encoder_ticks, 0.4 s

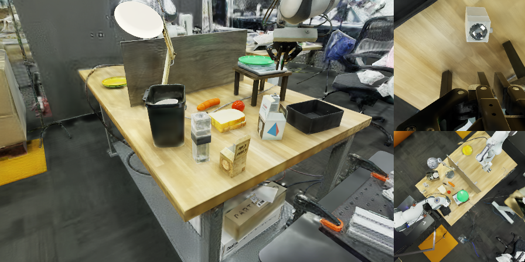R joints -28 17 6 -123 -19 154 38, 587 -246 205, 20 -20 -96, 71 70 0, 13. Camera 19 563 441, 71 -50 -49, -58 -81 -1
1725,2246,2122,652,1833,3805,2478,13

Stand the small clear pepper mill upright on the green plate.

1746,2329,2095,664,1799,3859,2518,62
